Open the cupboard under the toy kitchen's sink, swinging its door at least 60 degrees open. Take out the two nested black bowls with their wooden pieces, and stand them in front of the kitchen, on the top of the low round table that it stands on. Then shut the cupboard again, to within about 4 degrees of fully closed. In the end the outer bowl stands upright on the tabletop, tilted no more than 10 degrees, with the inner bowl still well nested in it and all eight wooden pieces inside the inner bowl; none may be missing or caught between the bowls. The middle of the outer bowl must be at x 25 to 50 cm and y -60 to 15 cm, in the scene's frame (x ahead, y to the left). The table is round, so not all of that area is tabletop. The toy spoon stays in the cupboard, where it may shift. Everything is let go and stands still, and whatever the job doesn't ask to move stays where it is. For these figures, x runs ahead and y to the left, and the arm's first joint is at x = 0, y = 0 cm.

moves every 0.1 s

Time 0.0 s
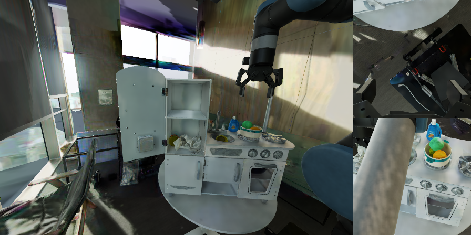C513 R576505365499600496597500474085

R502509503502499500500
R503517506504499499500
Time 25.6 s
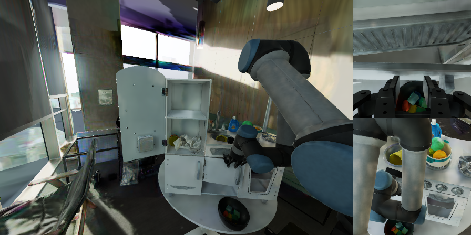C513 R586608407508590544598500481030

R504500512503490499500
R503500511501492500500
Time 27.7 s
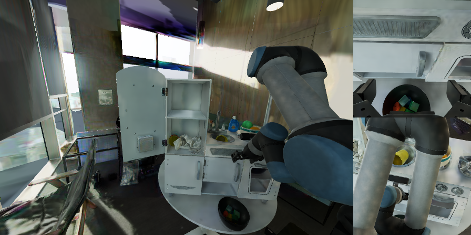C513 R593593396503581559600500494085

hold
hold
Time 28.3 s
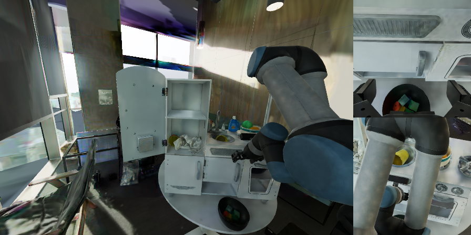C513 R593594395503581558600500494085

hold
hold
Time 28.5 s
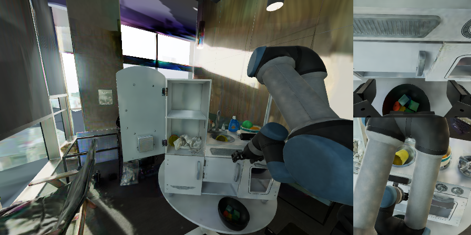C513 R593594395503581558600500494085

hold
hold
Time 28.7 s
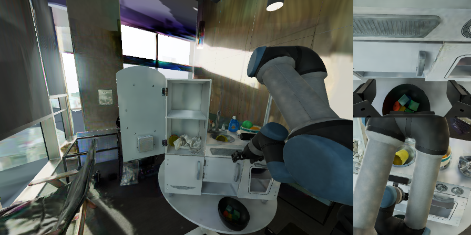C513 R593594395503581558600500494085

hold
hold
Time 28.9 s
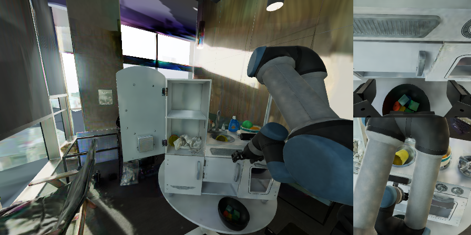C513 R593594395503581558600500494085

done
